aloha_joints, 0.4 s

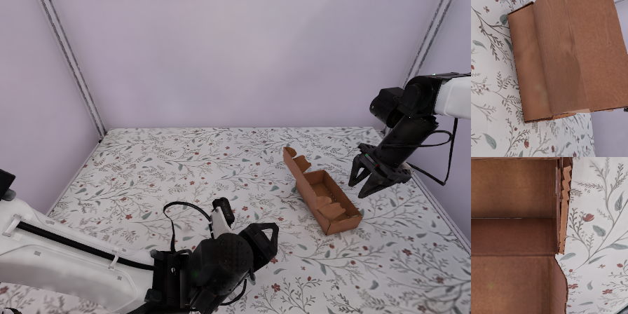R joints 13 103 87 -75 -24 87, 303 -258 155, -8 39 -92, -96 -27 -3, 34. L joints -78 106 51 32 -38 -81, 195 -45 139, 75 -59 -30, -4 -49 87, 39. Camera -91 8 578, 77 2 -64, 2 -100 -2
[-1.366, 1.850, 0.887, 0.561, -0.660, -1.409, 0.42, 0.224, 1.789, 1.517, -1.307, -0.410, 1.511, 0.36]

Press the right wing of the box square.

[-1.366, 1.850, 0.887, 0.561, -0.660, -1.409, 0.41, 0.223, 1.795, 1.529, -1.334, -0.433, 1.500, 0.36]
